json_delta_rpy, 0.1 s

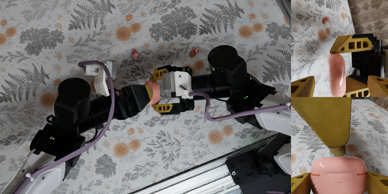R 256 -85 115, 32 88 -36, 95 -29 12, 60. L 263 -51 137, 14 -90 -41, -27 -43 86, 60. Camera 133 -6 762, 18 -8 -98, -36 -93 1

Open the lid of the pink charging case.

{"right": {"grip": 0.58}, "left": {"position": {"x": -1.0, "y": -2.6, "z": -7.3}, "rotation": {"roll": 0.5, "pitch": -0.3, "yaw": -0.1}, "grip": 0.64}}
